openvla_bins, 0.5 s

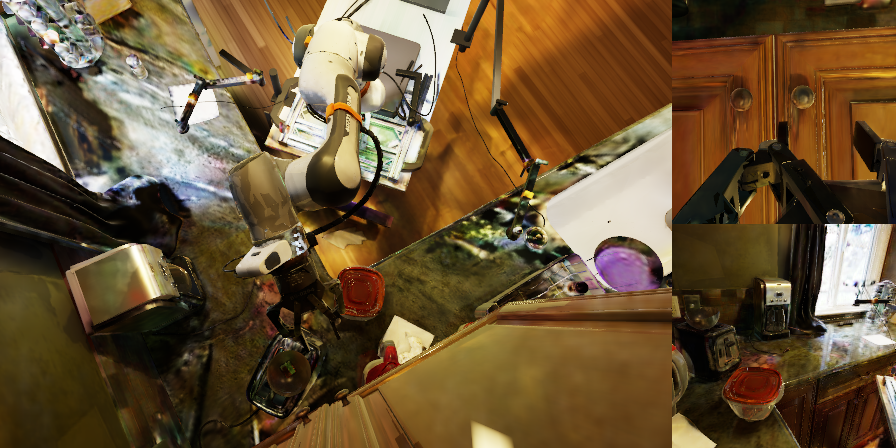R -26 210 725, 36 91 19, 92 -38 8, 52. Camera 1396, 0 -23 -97

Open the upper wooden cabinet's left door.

128 128 128 128 128 128 156
